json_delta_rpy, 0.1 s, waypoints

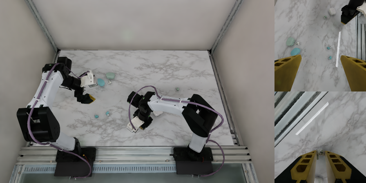R 148 -27 42, -19 17 -97, 66 75 0, 22. L 284 217 187, 9 -62 -78, -99 -15 1, 94. Camera -164 1 956, 50 -1 -86, -1 -100 1

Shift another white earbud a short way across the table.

{"right": {"position": {"x": 16.6, "y": 6.5, "z": 0.4}, "rotation": {"roll": -0.3, "pitch": 0.3, "yaw": -0.2}, "grip": 0.19}, "left": {"position": {"x": -0.5, "y": 0.0, "z": 0.7}, "rotation": {"roll": 0.0, "pitch": 0.1, "yaw": 0.0}}}
